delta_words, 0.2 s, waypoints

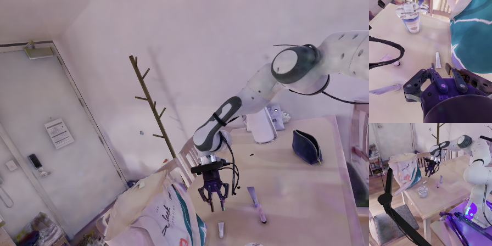R -67 551 664, -14 79 -60, -98 -2 20, 39. Camera 624, -9 23 97, 93 36 0

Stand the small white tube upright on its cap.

R left 8 down 12 near 3 tipnear 4 ccw 1 tipright 1 open 1
